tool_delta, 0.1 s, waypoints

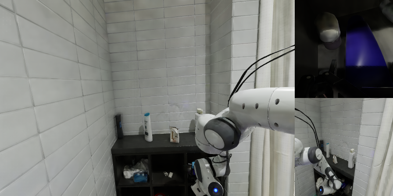R 324 721 790, 9 54 84, 96 17 -22, 88. Camera 740, -1 13 99, 100 7 0

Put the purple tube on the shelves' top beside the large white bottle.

R501501498500500500460
